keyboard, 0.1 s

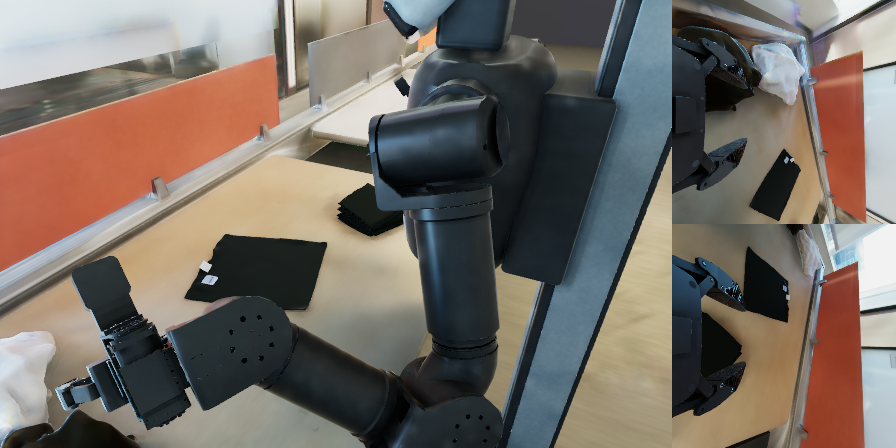R 83 498 1247, -81 58 3, 7 4 100, 92. L -313 498 453, -53 59 61, 75 0 66, 92. Camera 730, 0 51 86, 100 0 0

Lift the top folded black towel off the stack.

R> d3 f4 w1 i1 l1
